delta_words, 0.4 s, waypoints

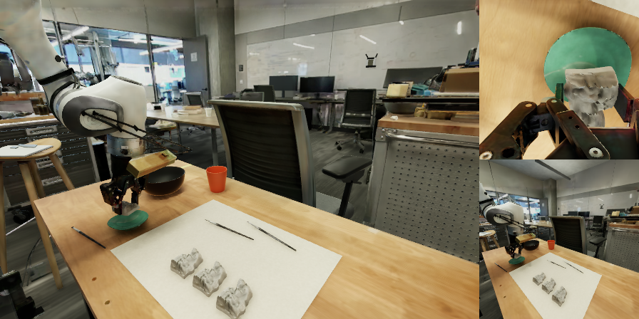R -326 328 596, -19 98 6, -41 -2 -91, 49. Camera 387, -1 31 95, 100 2 0

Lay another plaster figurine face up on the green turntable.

R right 6 up 8 near 8 tipaway 1 ccw 2 close 40
